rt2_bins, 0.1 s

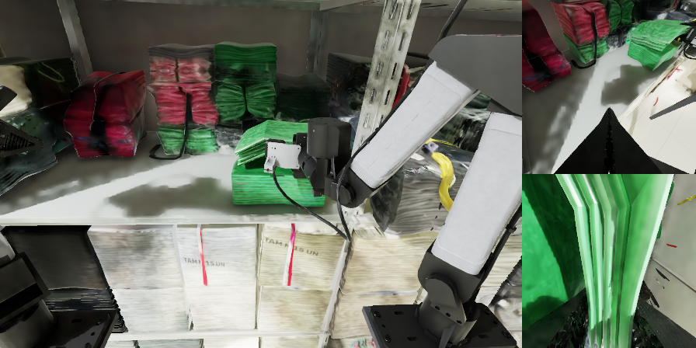R 365 -137 160, 99 7 -8, 8 -1 100, 38. L 267 411 199, 65 -58 -49, -66 -75 1, 0. Camera -233 -12 413, 87 -4 -49, -4 -100 2

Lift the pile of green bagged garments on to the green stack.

0 128 128 127 128 129 129 255 128 128 128 128 128 128 255
